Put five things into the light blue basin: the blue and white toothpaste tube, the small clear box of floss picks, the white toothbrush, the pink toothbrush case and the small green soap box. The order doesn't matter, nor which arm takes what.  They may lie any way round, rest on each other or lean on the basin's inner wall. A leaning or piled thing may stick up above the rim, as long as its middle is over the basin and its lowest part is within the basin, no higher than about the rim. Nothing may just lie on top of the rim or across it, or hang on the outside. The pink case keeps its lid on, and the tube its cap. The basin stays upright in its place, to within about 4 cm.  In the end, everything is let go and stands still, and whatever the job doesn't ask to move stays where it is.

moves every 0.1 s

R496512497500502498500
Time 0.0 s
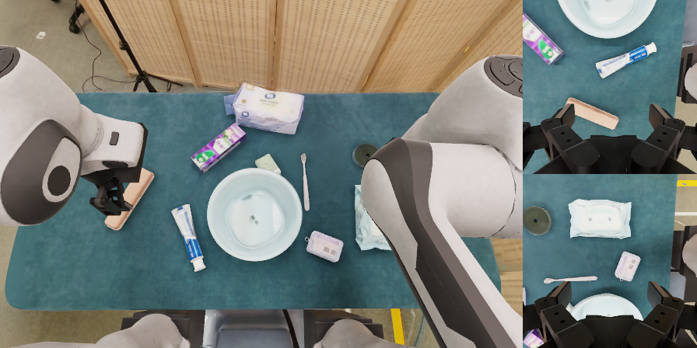C569 R558638293501600497497497400085e554552176 L433638295502600499500499400085e429552178

R492523494499504497500
R488536491499506495500
R485545489498508494500
R484550488498509494500
R485551488498509494500
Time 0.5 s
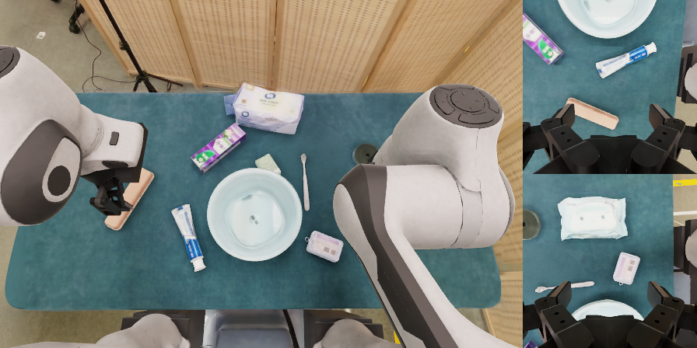C569 R554649290506600495490496401085e552552177 L433638295502600499500499400085e429552178

R485551488498509494500
R485550488497509494500
R484550488497509494500
R484550488497509495500
R484550489497509495500
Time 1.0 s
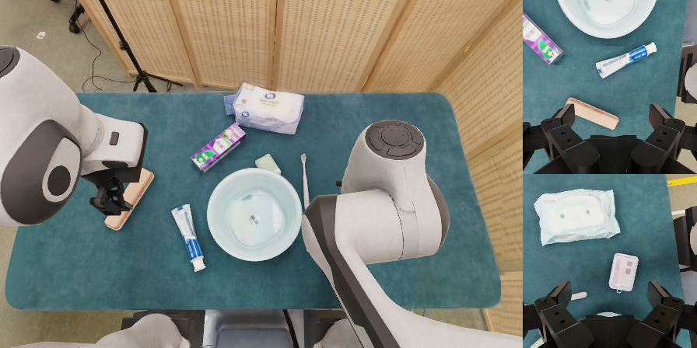C569 R550665286513599492480495402085e550549184 L433638295502600499500499400085e429552178

R485551488497509495500
R485551488497509496500
R486551488497508496500
R487552488496508495500
R489552488496508495500
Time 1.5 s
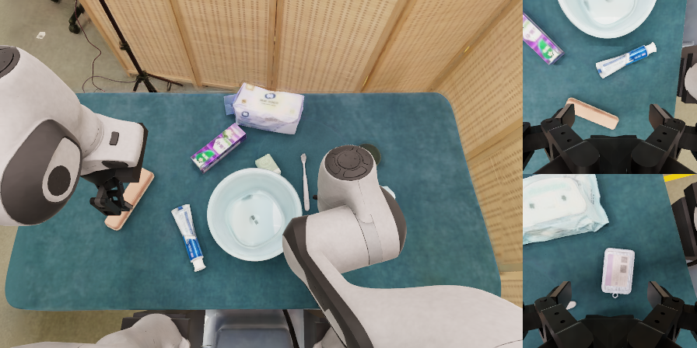C569 R544681282518598488471493405085e548546198 L433638295502600499500499400085e429552178

R493539492497506496500
R494537492497506497500
R496533493498505497500
R496532494498505497500
R496525495498504498500
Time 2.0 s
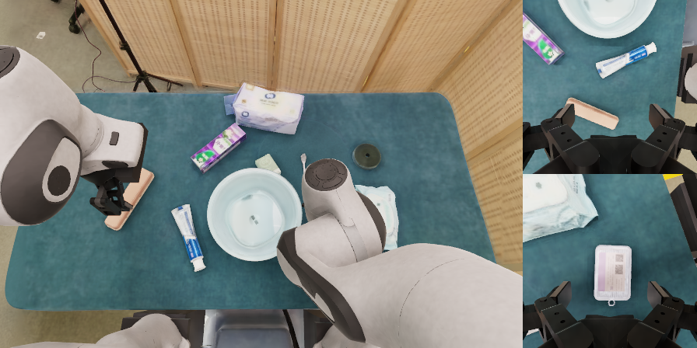C569 R542693279521596484465492407085e547545212 L433638295502600499500499400085e429552178

R497523496498503499500
R497520497499503499500
R498519498
R498518498
R498517498
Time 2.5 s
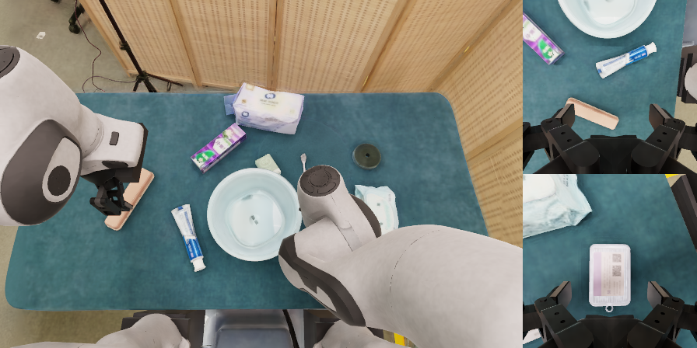C569 R542698277522596483463492407085e547545220 L433638295502600499500499400085e429552178

R498516498499502500500
R497515498
R497515498499502500500
R497512499
R497509500
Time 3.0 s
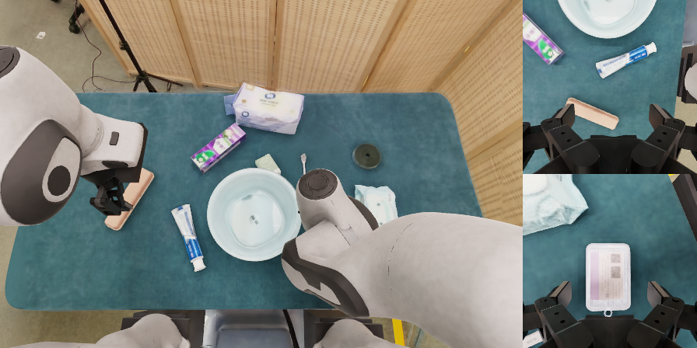C569 R542702276522596482462492408085e548546225 L433638295502600499500499400085e429552178

R497507501
R498505501
R498505501
R498504500
R498504500
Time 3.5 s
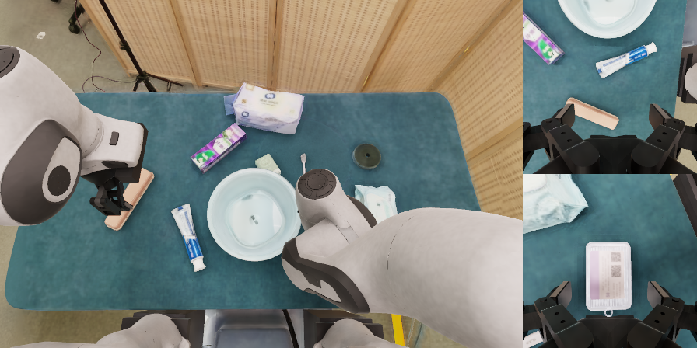C569 R541702277522596482462492408085e548546226 L433638295502600499500499400085e429552178

R499503500
R499502500
hold
hold
hold
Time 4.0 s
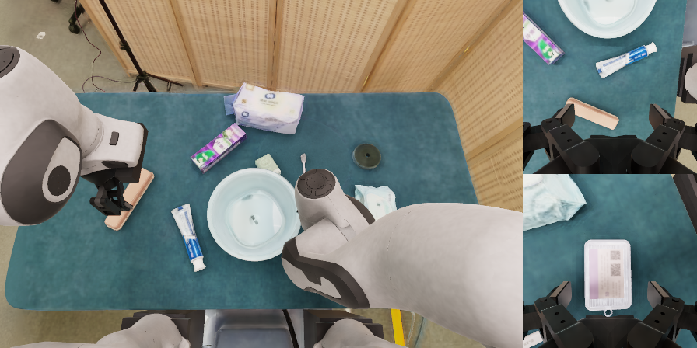C569 R541703277522596482461491408085e549546228 L433638295502600499500499400085e429552178

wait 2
R504506498
R507513497500500499500
R507518495
R506521494
R504519494
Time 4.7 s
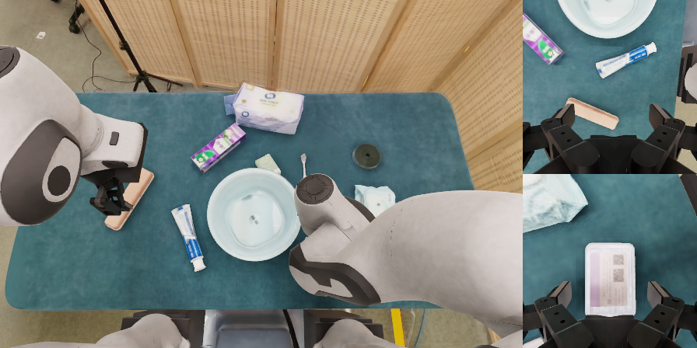C569 R543707276524596483462493408085e551547233 L433638295502600499500499400085e429552178

R504515495
R503511498
R503508500
R503505501
R503503501
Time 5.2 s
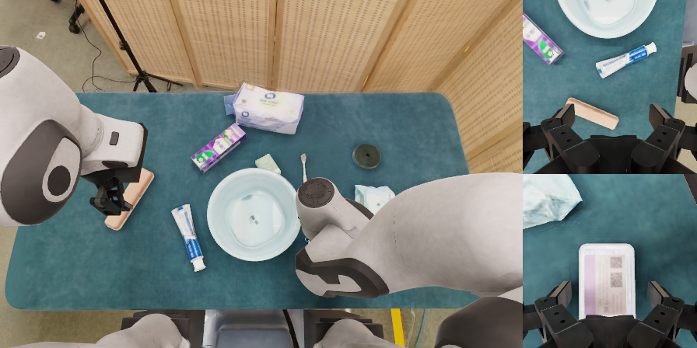C569 R543710275523596482462492408085e553549238 L433638295502600499500499400085e429552178

R503502501499501500460
R503502501499501500460
R503501501499501500460
R502501500499501500460
R501501500500500500460
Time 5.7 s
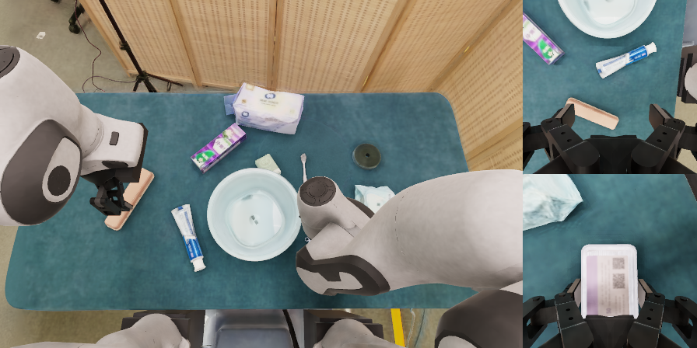C569 R544711275523596482461492409059e553549239 L433638295502600499500499400085e429552178

R501501499500500500460
R501501499500500500460
R500501499500500500460
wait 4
R497490501
R495480503
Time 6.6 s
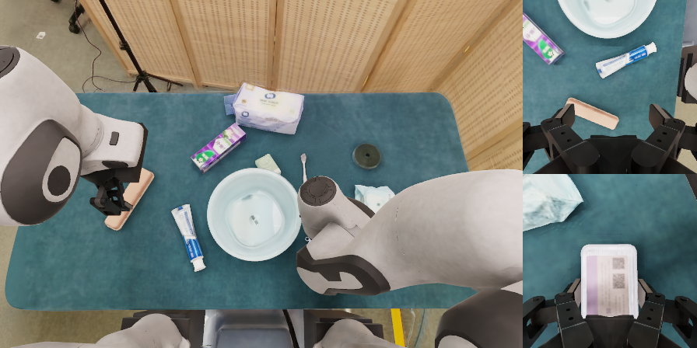C569 R543711276522596481459491409059e552549237 L433638295502600499500499400085e429552178

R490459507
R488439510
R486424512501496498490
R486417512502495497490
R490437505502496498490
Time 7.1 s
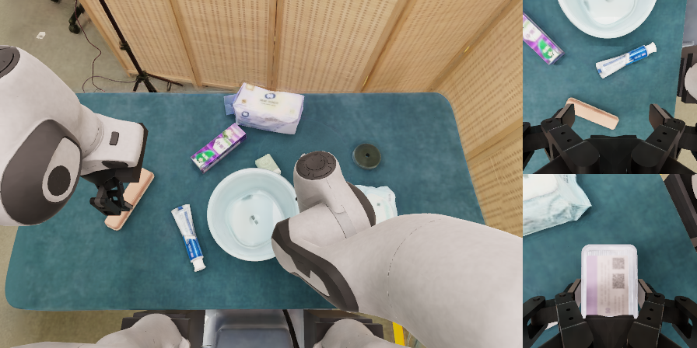C569 R538692281521596480458491410056e547545219 L433638295502600499500499400085e429552178

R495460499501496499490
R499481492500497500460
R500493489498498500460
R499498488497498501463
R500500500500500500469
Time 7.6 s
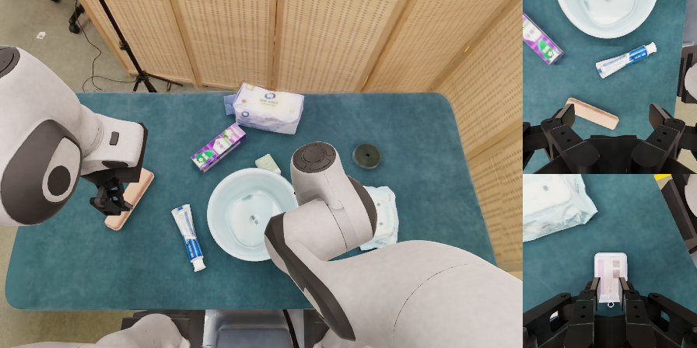C569 R538686282522596482460493409017e546545209 L433638295502600499500499400085e429552178

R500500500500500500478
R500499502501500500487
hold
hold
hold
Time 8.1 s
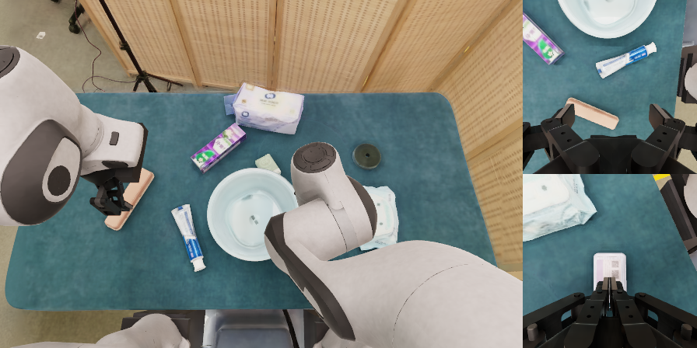C569 R538686282522596482460492409001e546545209 L433638295502600499500499400085e429552178

R498511501503500502540
R496522500505500503540
R496532498505501504540
R496536495504501504540
R497534495503502504540
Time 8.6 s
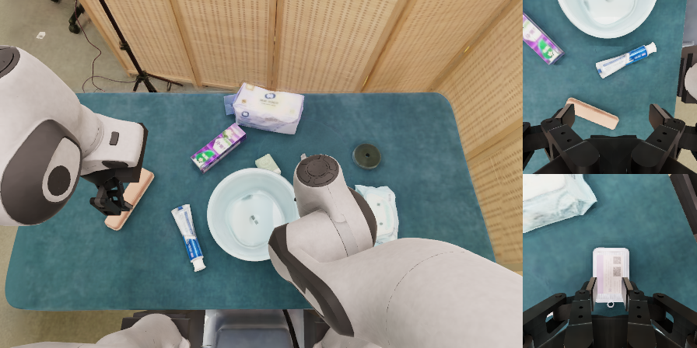C569 R537693282519597487460495408033e546545213 L433638295502600499500499400085e429552178

R498525498503501502540
R498521499502501501540
R499518500502501500538
R499516501502501500530
R499516500502501501522
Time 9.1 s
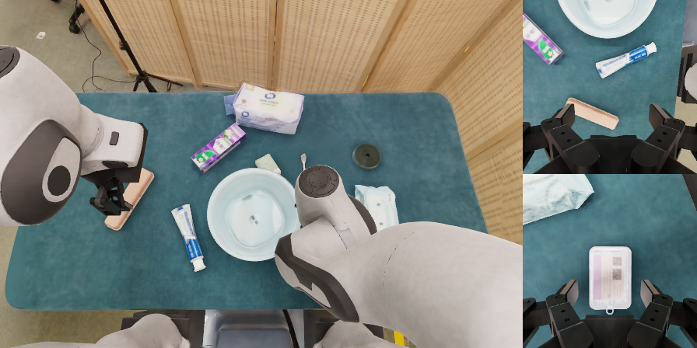C569 R537699281517598488461496408074e547545221 L433638295502600499500499400085e429552178

R499515500502501501513
R498515499501501501505
R498514499
R498513499
R497510500
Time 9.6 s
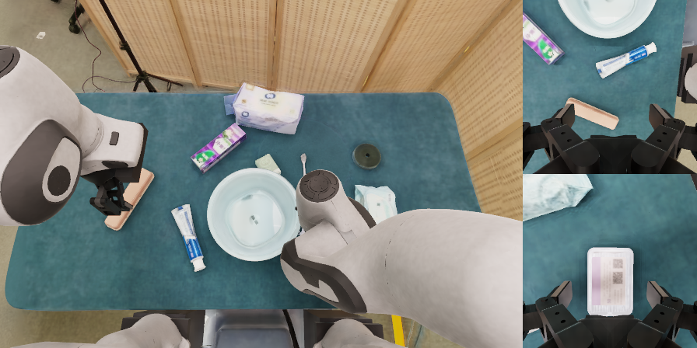C569 R538703280517598488461496408084e548546226 L433638295502600499500499400085e429552178

R497507501
R497504502
R497503502
R497503503
R497503503
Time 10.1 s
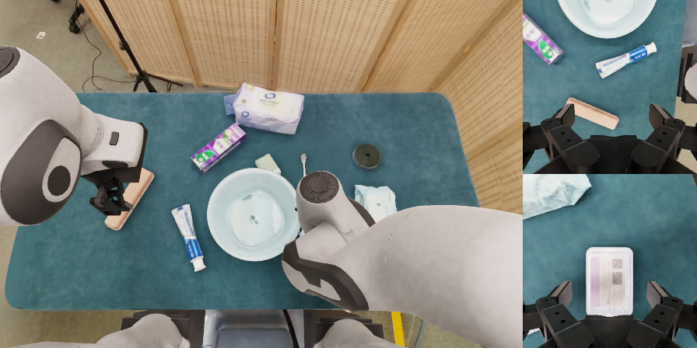C569 R538704280517598489460496408084e549546228 L433638295502600499500499400085e429552178

R497503502
R498502501
R498501501
hold
hold
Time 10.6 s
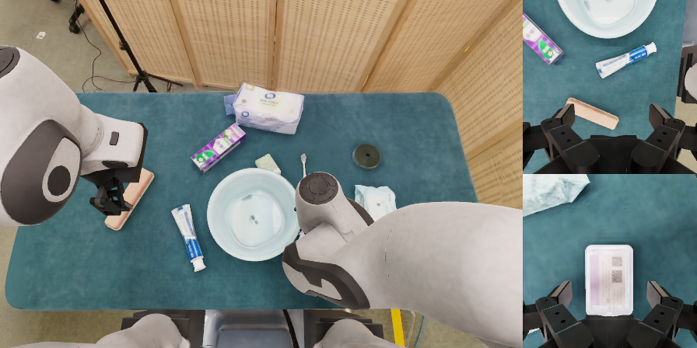C569 R537704280516598489460496409084e549546229 L433638295502600499500499400085e429552178

hold
hold
hold
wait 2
R503509497
R504518495
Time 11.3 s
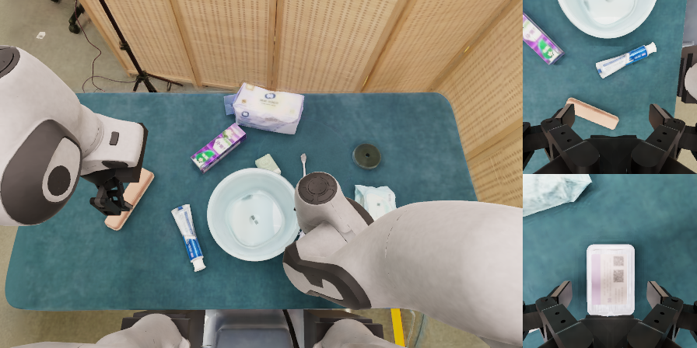C569 R537705281517598490460497408084e549547230 L433638295502600499500499400085e429552178

R504522495
R503523495
R501519497499502502500
R501514500
R500508501
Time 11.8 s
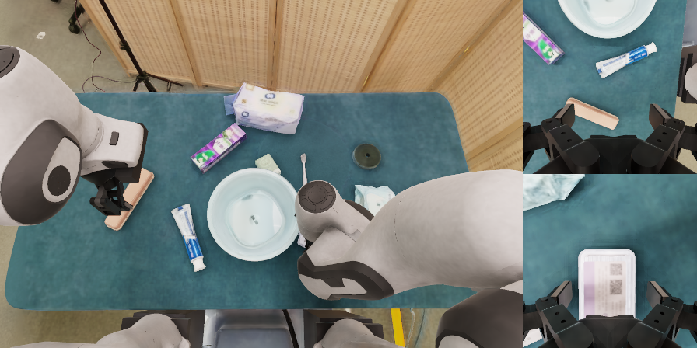C569 R538711279517598489460497408084e553549239 L433638295502600499500499400085e429552178

R500504502
R500502502
R501501502
R501501501500500501460
R501501501500500500460
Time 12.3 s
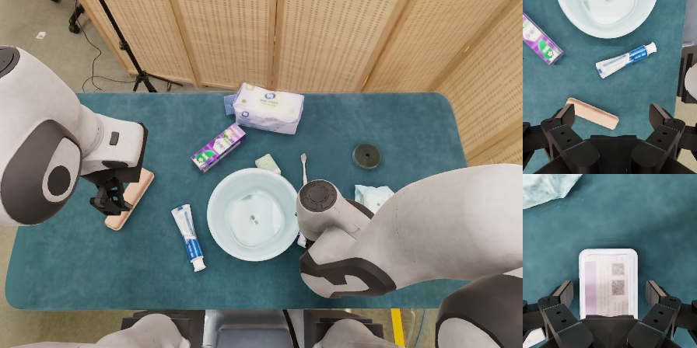C569 R538712279516598489459497409076e554550241 L433638295502600499500499400085e429552178

R500500500500500500460
R499500500500499500460
R499500500500499500460
R499500499500499500460
R500500500500500500460
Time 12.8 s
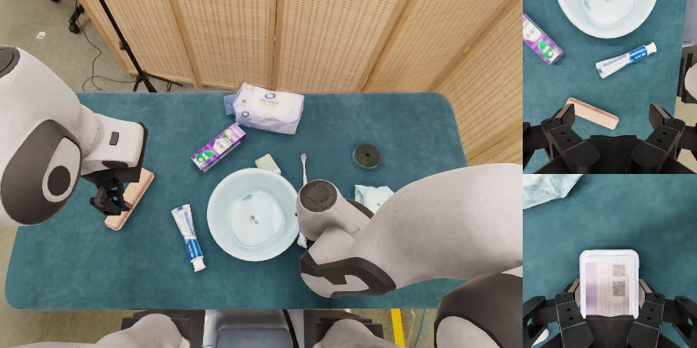C569 R538712279516598489459497409058e554550241 L433638295502600499500499400085e429552178

R500500499500500500460
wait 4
R505491503
R509482507
R516465511
R522449513
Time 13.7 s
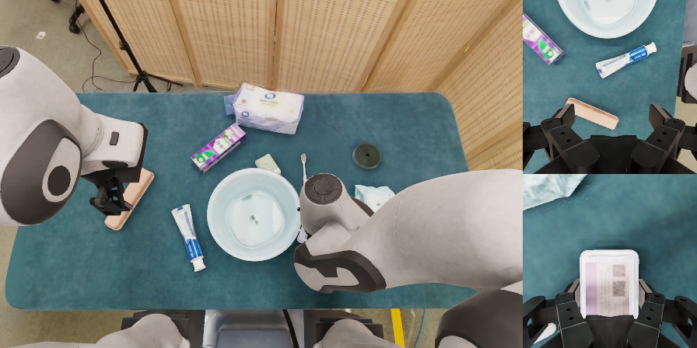C569 R539709282513598488458494409058e552548236 L433638295502600499500499400085e429552178

R522437508501498497490
R519430502502498496490
R511434495502497497490
R505440490502498497490
R505459488
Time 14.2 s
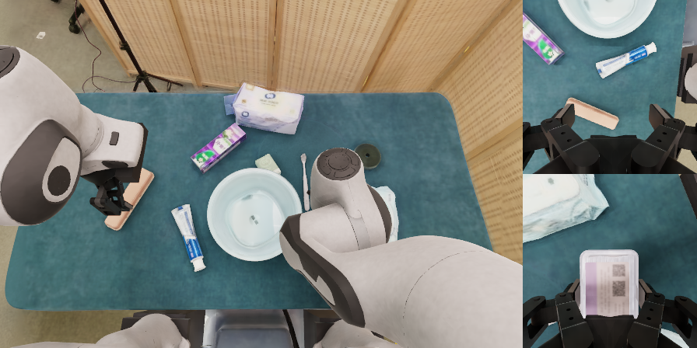C569 R542688286516598489459497409058e546545211 L433638295502600499500499400085e429552178

R506476487
R506489488
R506497488
R505498489
R504498491
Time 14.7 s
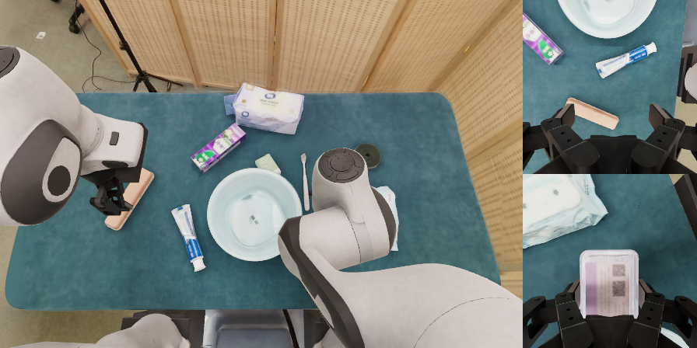C569 R543685284517598490459498409058e546545202 L433638295502600499500499400085e429552178

R503497493
R502497496
R502497498
R501498499
hold
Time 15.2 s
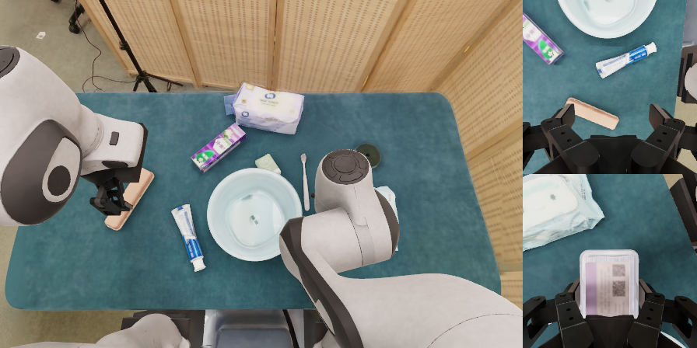C569 R543683283516598490459497409058e545546200 L433638295502600499500499400085e429552178

hold
hold
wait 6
R487500502499502500490
R474499503500504500490
R461498506500507500490
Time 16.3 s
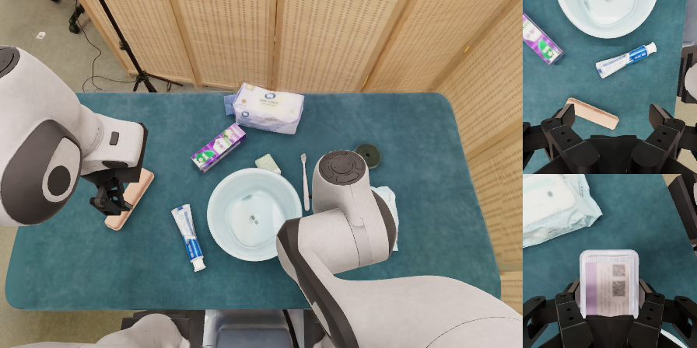C569 R541683282516598490458497409058e545546200 L433638295502600499500499400085e429552178

R453497508500509500490
R450497509499510500490
R449499510499510500490
R450501510499511500490
R450503510499511500490
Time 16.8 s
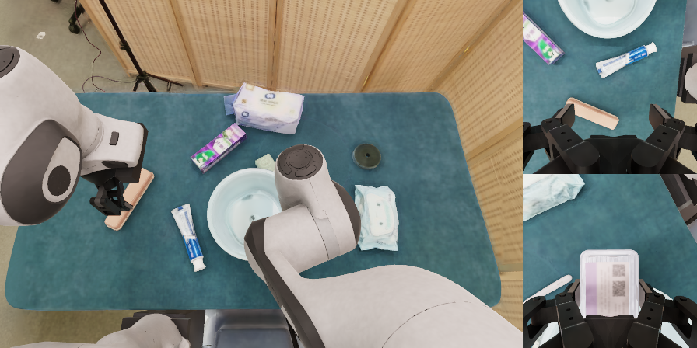C569 R524683284516598489450498413058e544545205 L433638295502600499500499400085e429552178

R450506510499512500490
R450508510498512500490
R450511510498511500490
R451513511498511500490
R453518511499510500490
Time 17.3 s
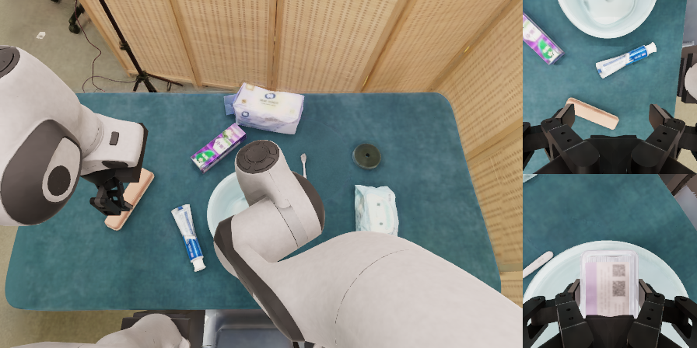C569 R507685285514598487441498419058e543545216 L433638295502600499500499400085e429552178

R454522512499510500490
R457528512500509500490
R458533513500509501490
R464538512500508501490
R469540511500507502490
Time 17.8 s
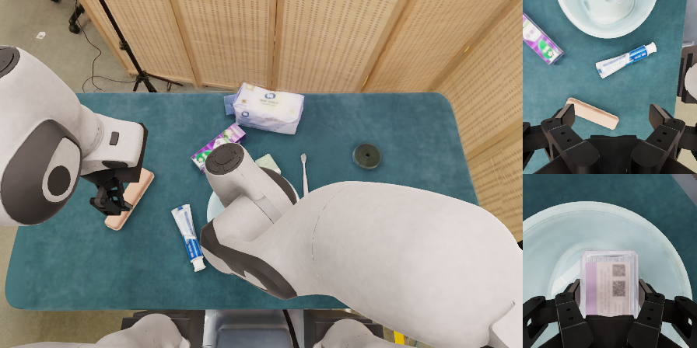C569 R494693286515598486435499424058e543549234 L433638295502600499500499400085e429552178

R477536510500506502490
R484532510500505502490
R489527511501504501490
R491523511501503501490
R492520511502503501490
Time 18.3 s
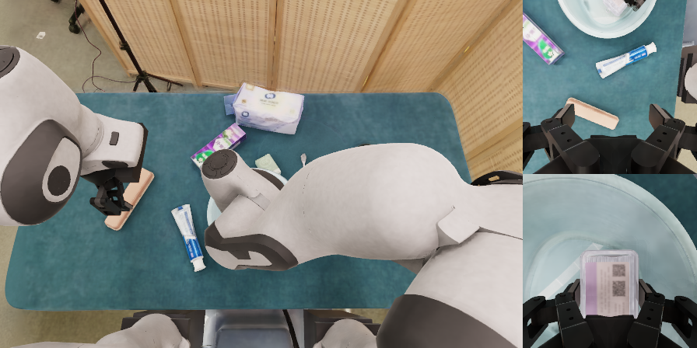C569 R490703286514598483432497426058e542554247 L433638295502600499500499400085e429552178

R492517511502503501490
R494513510502502501490
R494512510502502501490
R495512510503502501490
R495513510503502501490
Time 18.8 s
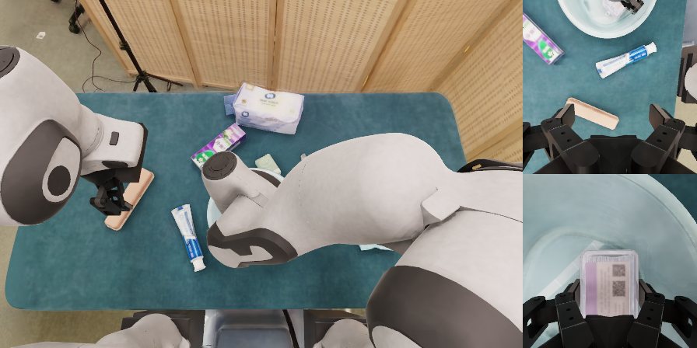C569 R490707287513598483432496427058e542556251 L433638295502600499500499400085e429552178

R496513509503502501490
R496510509502502501515
R496508510502502501515
R495506510502502501515
R496505510503502501510
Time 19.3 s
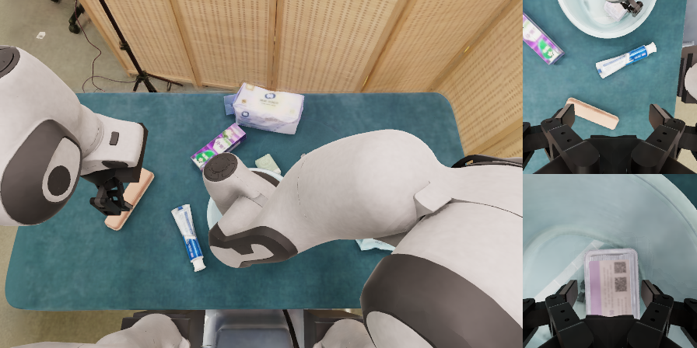C569 R490708287513598483432496427072e541557253 L433638295502600499500499400085e429552178

R496505510503502500500
R496505509503502500500
R496504507
R497504505
R499502503
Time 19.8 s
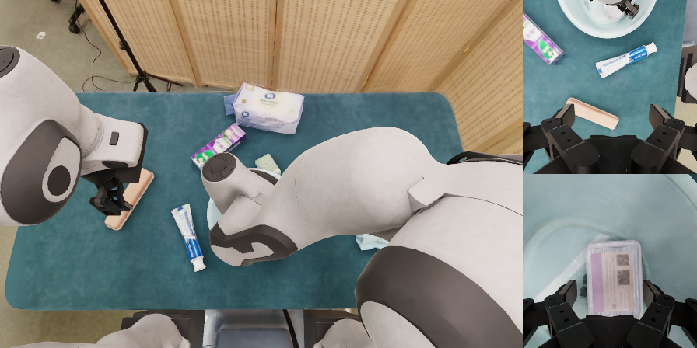C569 R489709289513598485431498428073e541558254 L433638295502600499500499400085e429552178

hold
hold
hold
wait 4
R500484500 L494510503500494500491
R501469500 L488521506500488500491
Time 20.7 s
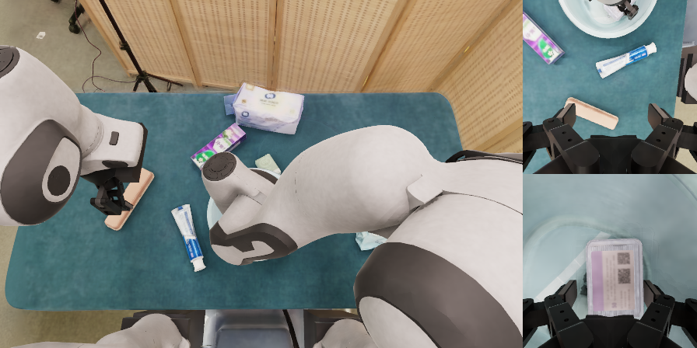C569 R488709289512598485430498428073e541558254 L433639295502600499502499400079e429552178

R501468500 L488521506500489500494
R505462508499500499505 L485528507500487500500
R510461516498500498505 L484530509500485500500
R511463519497501498500 L484530509500485500500
R511466527497502499500 L482534510500483501500
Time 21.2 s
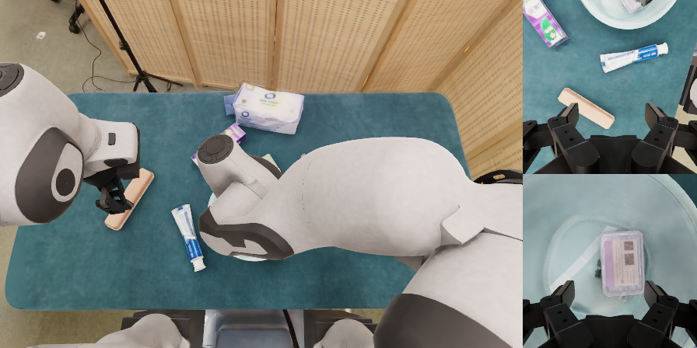C569 R488697296513598487428500430078e542553247 L427647297502600499518499402076e431550182

R510470532496503499500 L480538511500481501500
R507479523496502499500 L484531509500485501500
R507482526495502499500 L482534510500484501500
R507485529494503499500 L481536511500482501500
R507487536494504499500 L478541512500479501500
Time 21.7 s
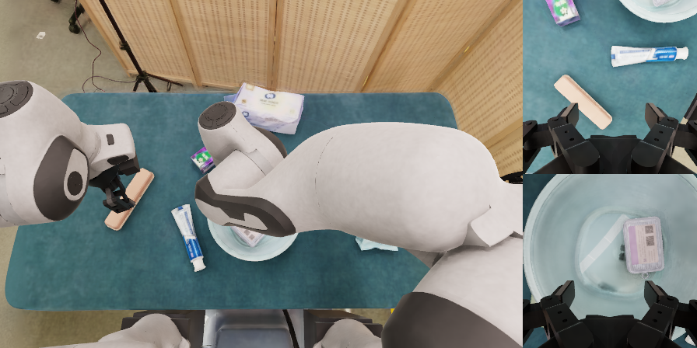C569 R491689308514598487425502434078e544553247 L421658300502600500539499408076e432547191

R507489541494504500500 L476545512500478501500
R507493544493504500500 L476548512500477501500
R507496544493504500500 L476548513500477501500
R507499545494504499500 L477548513499478501500
R507501545494504499500 L477548513499478501500
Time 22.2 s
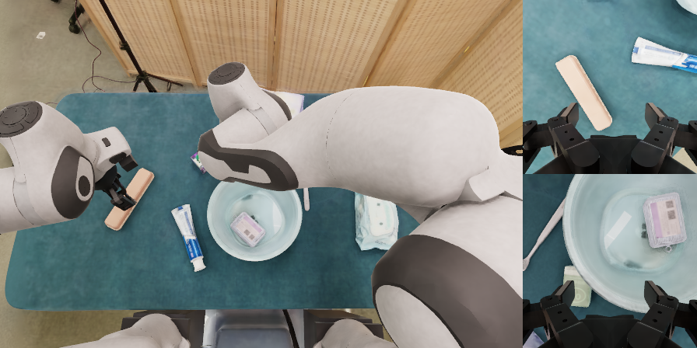C569 R494685324514598483419501441078e545558255 L412673303501600501562500422076e431545207

R507505545494504499500 L477548513499478501500
R506508544494504499500 L477548514499479501500
R506516542494504499500 L477548515499479501500
R506522539494504499500 L477548516499479501500
R502519526495503499500 L483536514499485501500
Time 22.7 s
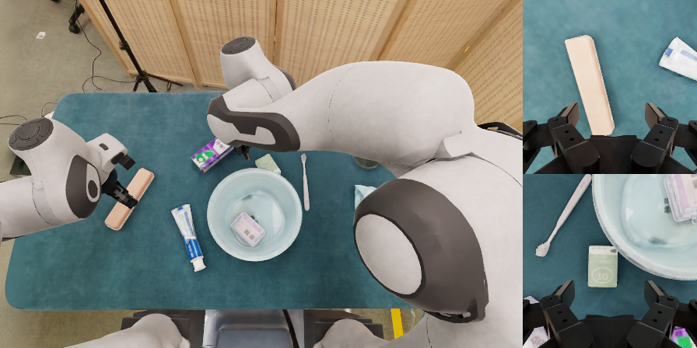C569 R498689340514597480415501447078e545566266 L405688306501600501580500440076e427545224

R501524515496502499500 L484534513499487501500
R500525507496501499500 L485532513500488501500
R501524503497500499500 L485530513500489501500
R500517502 L488524510500492501500
R499514501 L489522509500493500500
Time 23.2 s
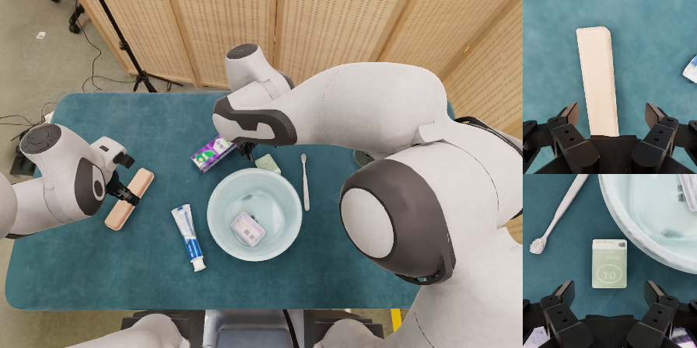C569 R500698342515596476415500448078e545572272 L401697308501600500587499451076e424548236

R499512501 L491520508500494501500
R499512500 L492519508500495501500
R499511500 L493518507501495500500
R499511499 L493517507501496500500
R499511498 L493516506501496500500
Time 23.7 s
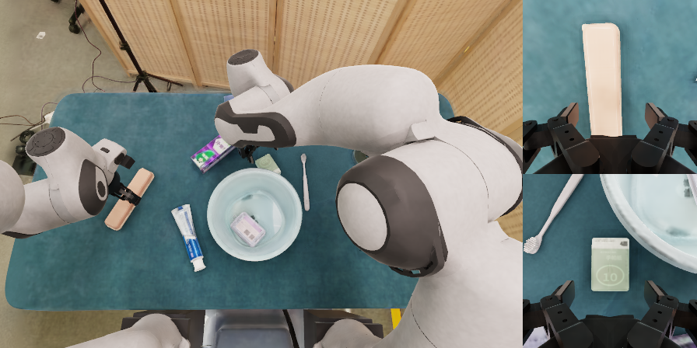C569 R500702342515596476415500448078e544574274 L400701309500600500589500455076e422550242

R499511498 L494516506500496500500
R500510497 L495515506500496500500
R500507497 L496512506501496500500
R500504498 L496510506501497500500
R499502498 L496507505
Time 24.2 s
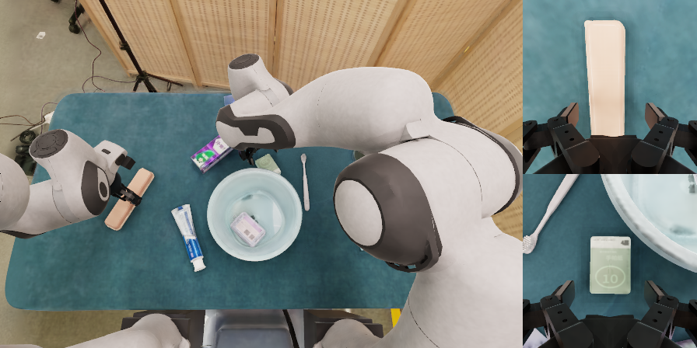C569 R500705342515596476415500448078e544575275 L399704309500600499590499457076e421551245

R499501498 L497506505
R499500498 L497505505
R499500498 L497505505
R499500498 L497505504
R500500498 L498504503
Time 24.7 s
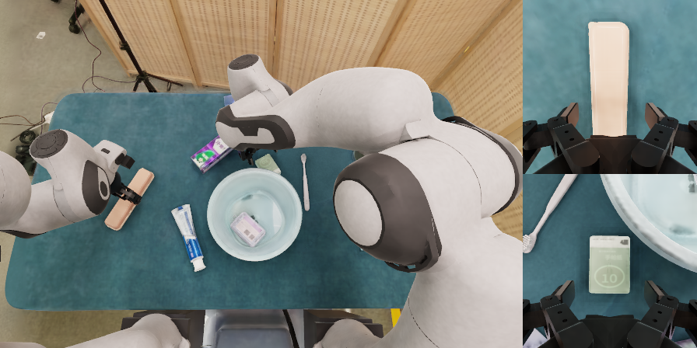C569 R500705342514596476415500448078e544575275 L398705310500600500591500458076e420552246

L499503501
hold
hold
hold
L500498500
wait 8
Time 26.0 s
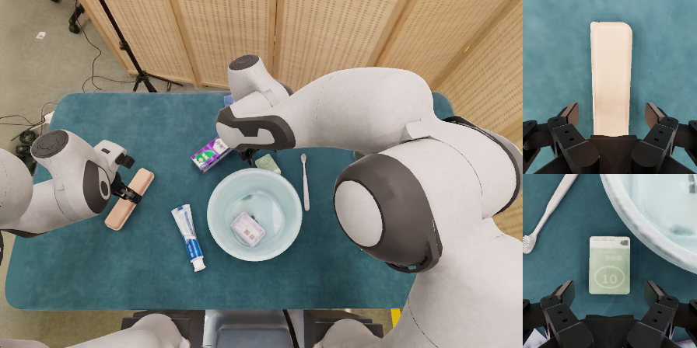C569 R500705342514596476415500448078e544575274 L398706311500600500591500458076e420552248

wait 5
L501500498
L501500498
R501507499 L501508498
R501514499500501500500 L501515499
R501517498 L501518499
R501518498 L501521501
R499517499 L500520502
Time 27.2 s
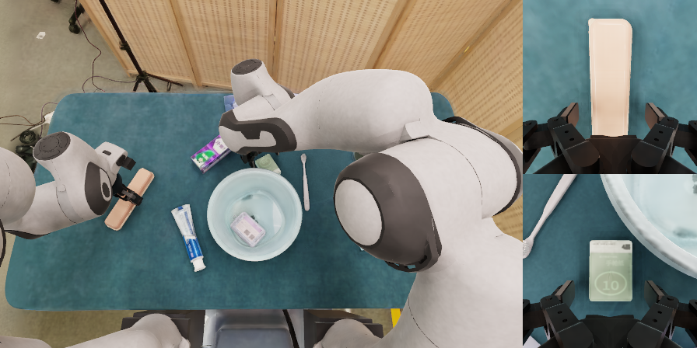C569 R501708340514596476414499448078e544575275 L398708310500600500591500459076e419553249

R498515500 L500518503
R497511501 L500514504
R496509502 L500511505
R496507503500500500460 L500508506501500501460
R496507503500500500460 L500507506501500501460
